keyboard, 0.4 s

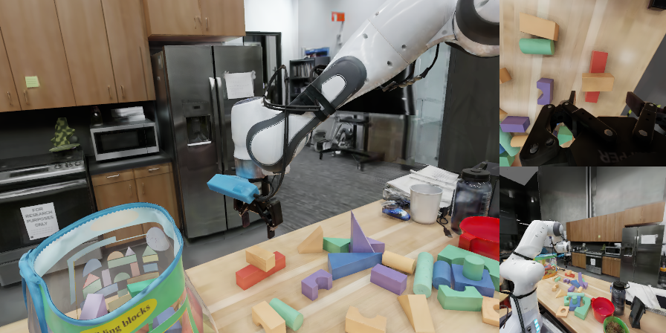R -5 390 709, 1 100 4, -70 -2 71, 89. Camera 531, -2 28 96, 100 7 0

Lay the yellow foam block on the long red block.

> f1
